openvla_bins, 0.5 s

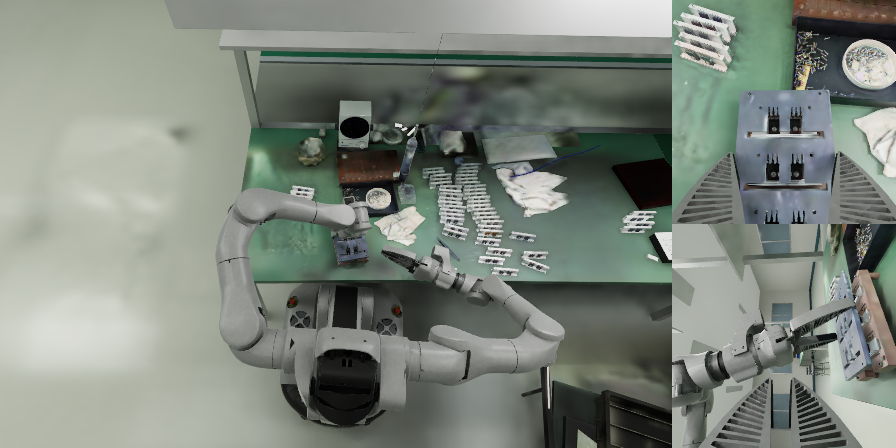R 172 92 1335, -92 -39 10, -10 48 87, 20. L 48 33 1491, -5 17 98, 98 -17 8, 112. Camera 1378, 2 -51 -86

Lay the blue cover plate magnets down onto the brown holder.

128 127 128 128 128 129 43 128 131 132 128 128 128 152
